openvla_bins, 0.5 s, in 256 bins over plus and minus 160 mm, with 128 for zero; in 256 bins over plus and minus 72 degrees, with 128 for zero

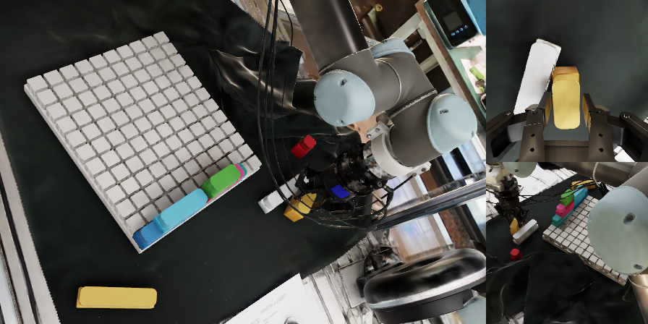R 140 86 890, -41 39 83, 78 61 10, 40. Camera 768, 41 -38 -83

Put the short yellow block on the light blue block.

128 128 128 128 128 128 3
